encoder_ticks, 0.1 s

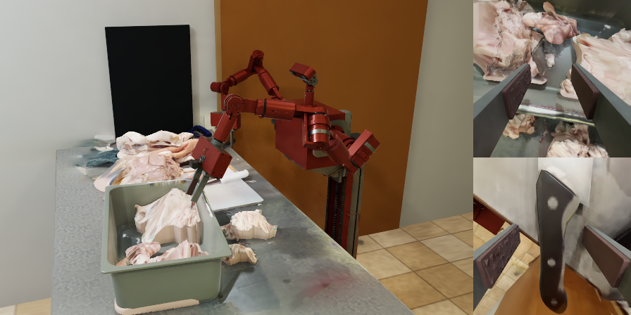R joints 78 34 -80 -111 124 73 -16, 203 -514 13, 0 7 -100, 63 -77 -5, 64. L joints -44 66 45 -52 -128 72 -20, 639 448 200, 46 0 -89, 7 -100 4, 42. Camera 946 1677 780, -32 -88 -34, -94 34 0
2931,2434,1140,785,3457,2880,1863,64,1545,2801,2565,1461,597,2865,1819,42

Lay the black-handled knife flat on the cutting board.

2930,2434,1141,785,3457,2880,1863,63,1545,2801,2565,1461,597,2865,1819,41
